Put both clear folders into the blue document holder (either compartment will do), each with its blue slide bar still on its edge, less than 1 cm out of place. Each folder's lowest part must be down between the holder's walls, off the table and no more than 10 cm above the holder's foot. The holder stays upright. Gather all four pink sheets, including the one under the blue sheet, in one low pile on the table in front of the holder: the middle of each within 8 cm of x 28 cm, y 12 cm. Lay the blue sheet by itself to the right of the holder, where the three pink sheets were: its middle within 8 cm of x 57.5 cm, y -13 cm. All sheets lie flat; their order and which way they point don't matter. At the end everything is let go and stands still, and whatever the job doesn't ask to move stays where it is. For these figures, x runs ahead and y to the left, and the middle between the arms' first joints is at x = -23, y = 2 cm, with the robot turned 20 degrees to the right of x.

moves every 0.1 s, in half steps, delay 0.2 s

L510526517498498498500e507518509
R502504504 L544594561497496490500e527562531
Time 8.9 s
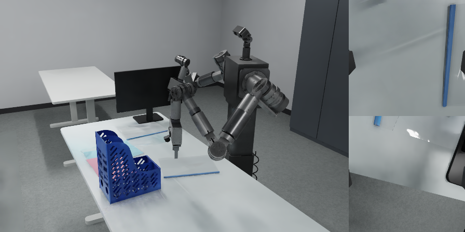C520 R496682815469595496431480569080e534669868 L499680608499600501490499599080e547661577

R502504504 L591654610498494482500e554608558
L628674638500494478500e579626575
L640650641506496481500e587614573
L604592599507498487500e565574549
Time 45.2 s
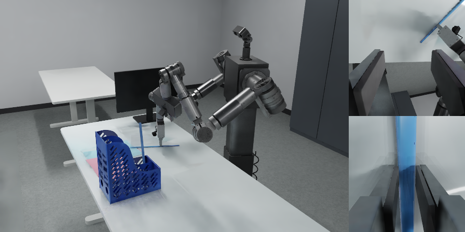C520 R477726729500600499490501599012e529674785 L492647641507584553429467561035e531646590

R520500478
R518500478
R519500476
R516500482
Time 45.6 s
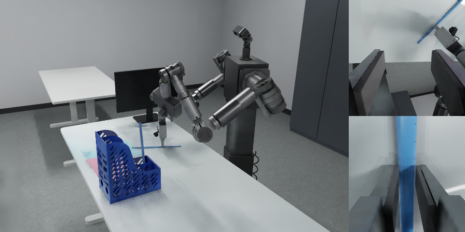C520 R481726726500600499490501600011e531675783 L492647641507584553429467561035e531646590

R518500480500502500490
R518500478e498498496
R518500478e496496498
R514500483
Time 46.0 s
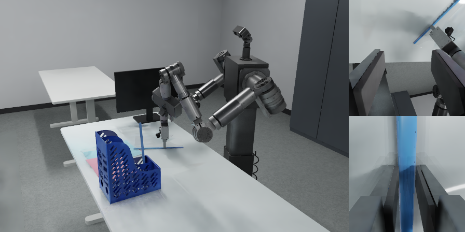C520 R484726722500600499492501600011e532675781 L492647641507584553429467561035e531646590

R516500484
R514498483
R511500487
R509500487
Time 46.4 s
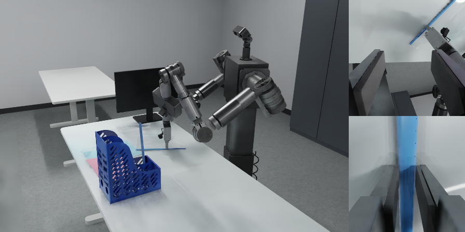C520 R488726718500600499491501600011e533674779 L492647641507584553429467561035e531646590

R509500489
R509498489
R509500489500502500490e494496503
R509500491e492496503
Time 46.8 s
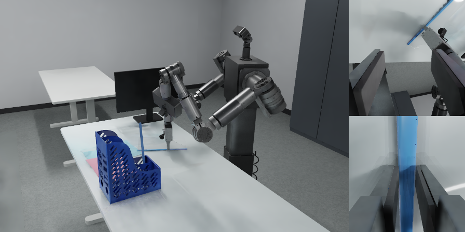C520 R490726716501600499491501600011e534674778 L492647641507584553429467561035e531646590

R505500494
R505500494
R505500494
R505500494
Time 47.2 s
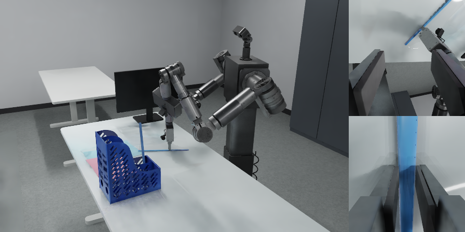C520 R492726714501600499492501600011e533674778 L492647641507584553429467561035e531646590

R505500494
R505500494
R505498494
R505498494e491496505
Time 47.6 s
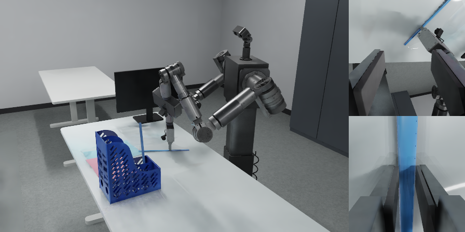C520 R492726713501600499492501600011e533674777 L492647641507584553429467561035e531646590

R502500496e489496507
R500500498
R502500496
R502500496
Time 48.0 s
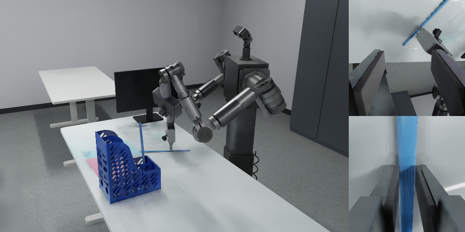C520 R494726712501600499492501600011e533673777 L492647641507584553429467561035e531646590

R502500496
R502500496
R504500496
R504498496
R502498496
hold
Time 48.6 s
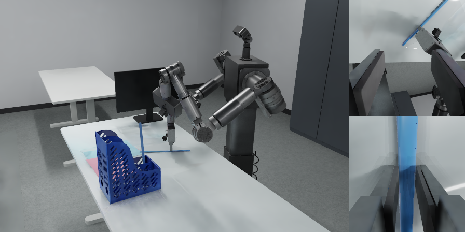C520 R494726711501600499492501600011e533673777 L492647641507584553429467561035e531646590

hold
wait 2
R500500500500502500515
R500500500500502500515
R500500500500500500507
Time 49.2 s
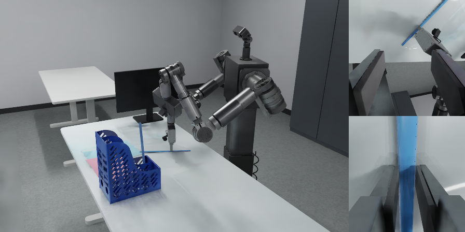C520 R494726711501600499492501600015e533673776 L492647641507584553429467561035e531646590

hold
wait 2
R500482500500500500505
R500466500500500500505
R502448520
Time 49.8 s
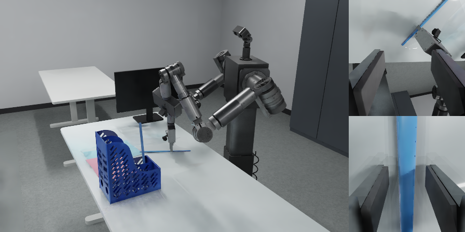C520 R495726711501600499493501600028e533673777 L492647641507584553429467561035e531646590

R506438543
R504438557
R508442563
R502468538
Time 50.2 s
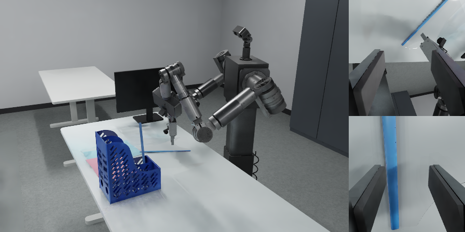C520 R496717715501600500492500600030e531672778 L492647641507584553429467561035e531646590

R497494510
hold
hold
hold
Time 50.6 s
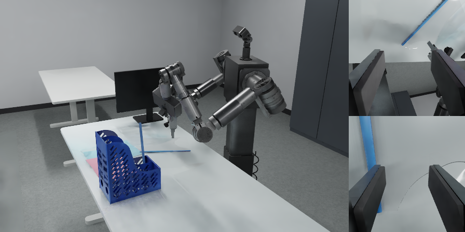C520 R496709724500600500493500600031e529673784 L492647641507584553429467561035e531646590

R491496509498498502500e499504510
R466486537491496505500e495512534
R434474578485494512500e493522566
R409464619484492520500e493530592
R397454660487494529500e496532612
R400446691492496535500e503530623
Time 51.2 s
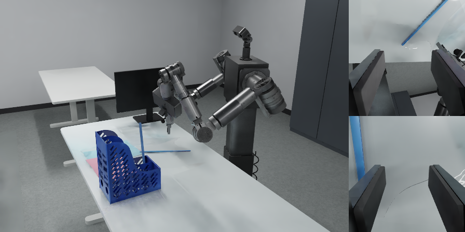C520 R487704734494599491487508599031e528676793 L492647641507584553429467561035e531646590

R417442702500498538500e512526622
R438444693506502537500e515518612
R461452661509504529500e517512592
R482470601508502517500e510506555
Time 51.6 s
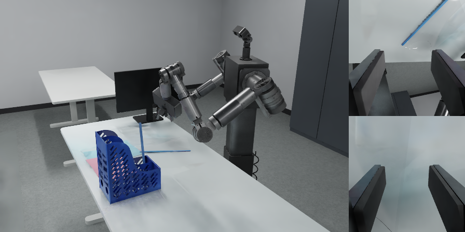C520 R468692771468594486479507597031e528681815 L492647641507584553429467561035e531646590

R493488544503502508500e506502523
R499498510
hold
hold
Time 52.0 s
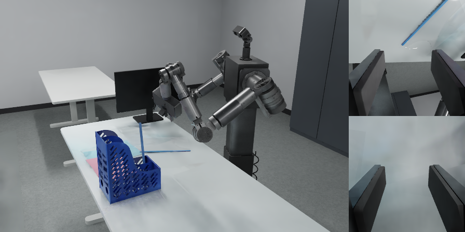C520 R464687789458590490480501598031e530683826 L492647641507584553429467561035e531646590

hold
L495510512500502500500e497502508
L484540541496506498500e493512527
L474582578491512493500e488524555
L472620612485520492500e486534581
L480652639480528496500e489542603
